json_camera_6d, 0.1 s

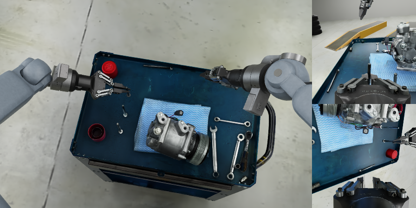R 149 -83 1041, -53 -10 84, -78 -33 -53, 21. L -94 -46 1141, 92 15 37, -7 97 -22, 7. Camera 1160, 0 -33 -94
{"right": {"position": [0.149, -0.083, 1.041], "rotation": [-0.334, 0.938, -0.098, -0.782, -0.333, -0.526], "gripper": 0.021}, "left": {"position": [-0.094, -0.046, 1.141], "rotation": [0.390, -0.182, -0.902, -0.067, 0.972, -0.225], "gripper": 0.007}}

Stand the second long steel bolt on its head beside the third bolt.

{"right": {"position": [0.149, -0.083, 1.041], "rotation": [-0.333, 0.938, -0.098, -0.783, -0.333, -0.526], "gripper": 0.022}, "left": {"position": [-0.097, -0.044, 1.148], "rotation": [0.391, -0.213, -0.895, -0.055, 0.966, -0.254], "gripper": 0.000}}
